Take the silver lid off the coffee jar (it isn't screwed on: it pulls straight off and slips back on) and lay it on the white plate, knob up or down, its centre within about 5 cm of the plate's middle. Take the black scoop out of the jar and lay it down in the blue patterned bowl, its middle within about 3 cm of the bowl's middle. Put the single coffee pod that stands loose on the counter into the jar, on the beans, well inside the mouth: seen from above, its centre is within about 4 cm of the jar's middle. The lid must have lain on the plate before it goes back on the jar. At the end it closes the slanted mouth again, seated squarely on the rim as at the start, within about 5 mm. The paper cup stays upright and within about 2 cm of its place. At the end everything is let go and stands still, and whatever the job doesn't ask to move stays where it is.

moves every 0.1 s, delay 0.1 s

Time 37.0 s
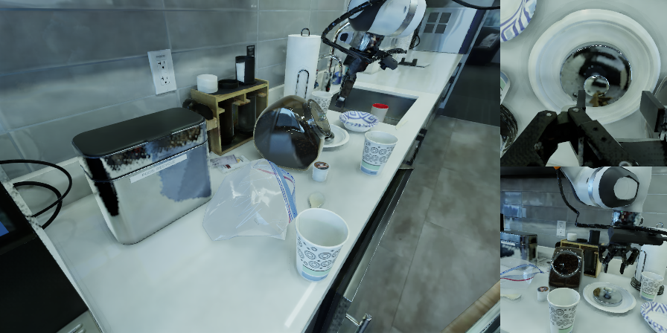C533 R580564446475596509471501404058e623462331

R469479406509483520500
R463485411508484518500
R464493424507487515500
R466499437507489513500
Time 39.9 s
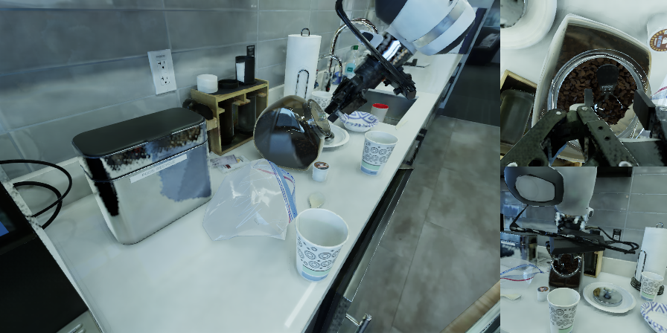C533 R558563410445583510495509401035e630453309

R484517503501494503500
R485518504501495502500
R487517504501497501500
R488515504
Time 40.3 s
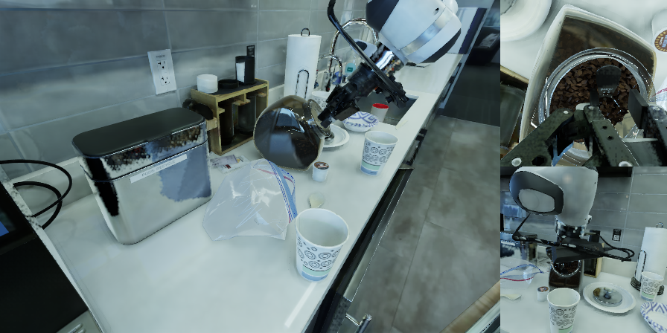C533 R553568410442581508500510400035e627454313

R489514504
R489514504
R490513504
R491512504
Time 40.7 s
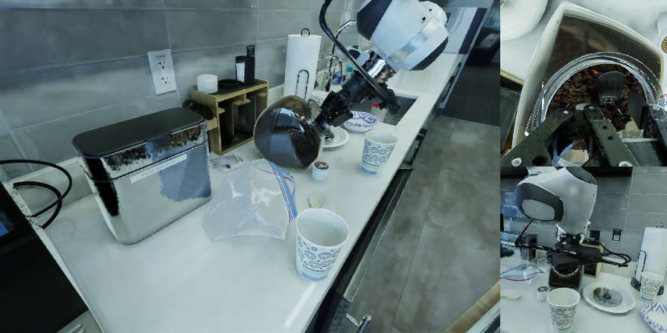C533 R551573410442581507501509400035e625455316

R493508503
R494506503
R496503502
R497501502
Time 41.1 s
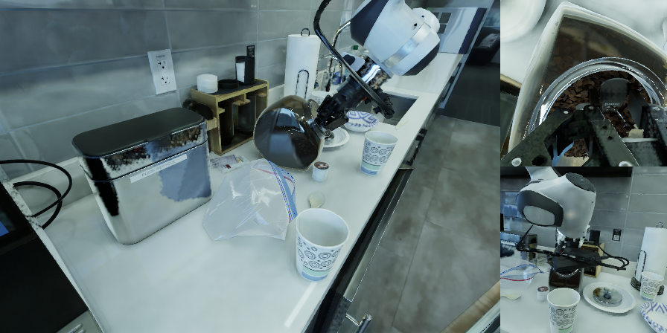C533 R549575411442581507501509400035e623456318

R498500501
R498499501
hold
hold
hold
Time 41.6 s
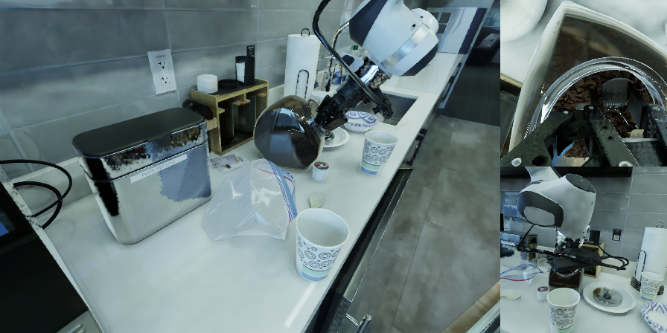C533 R549575411442581508501510401035e623456318

hold
hold
R503501500
R503501500
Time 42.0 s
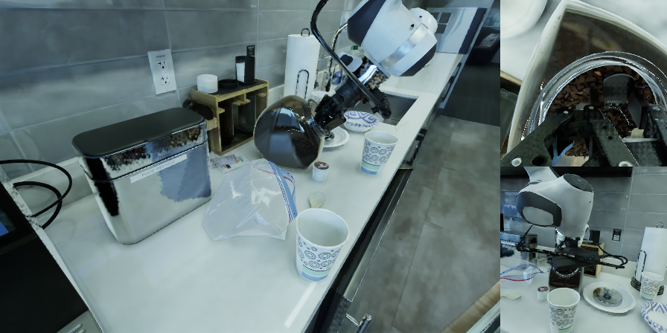C533 R548575411442581508501511401035e623456318

R502501499
hold
hold
hold
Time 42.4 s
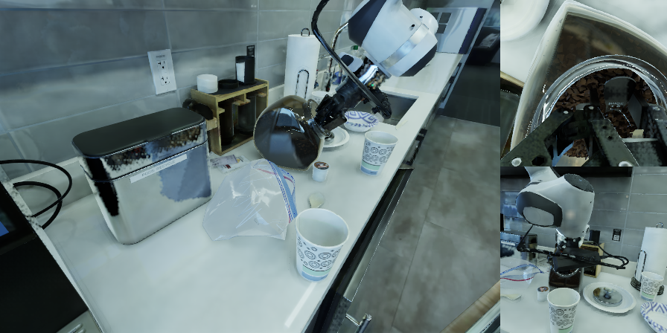C533 R548575411442581508501511401035e623456318

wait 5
R500499500500500500464
R500499500500500500464
R500499500500500500466
R500499500500500500471
